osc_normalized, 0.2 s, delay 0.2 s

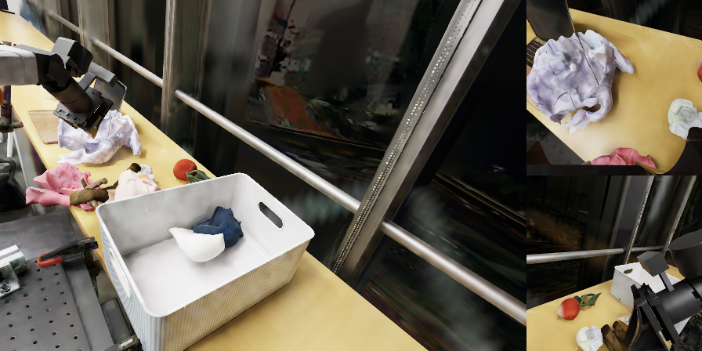R 393 426 187, 43 59 -68, 63 -74 -24, 49. Camera 281 -387 560, 62 62 -49, 77 -60 22

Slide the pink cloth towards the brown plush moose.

[-0.061, -0.043, 0.015, -0.084, 0.003, 0.054, -0.60]
